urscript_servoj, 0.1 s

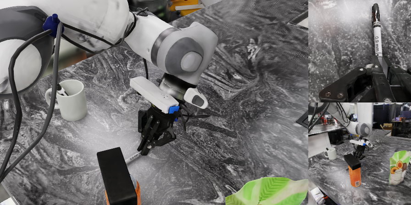R joints -8 14 13 -114 -1 93 2, 427 34 15, -57 -2 -82, -4 100 0, 11. Camera 112 -432 650, 46 61 -65, 80 -60 0
servoj([-0.1354, 0.2428, 0.2185, -1.9823, -0.0188, 1.6197, 0.0413])
rq_move(224)

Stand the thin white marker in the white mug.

servoj([-0.1414, 0.2081, 0.2166, -2.0348, -0.0101, 1.6587, 0.0372])
rq_move(255)
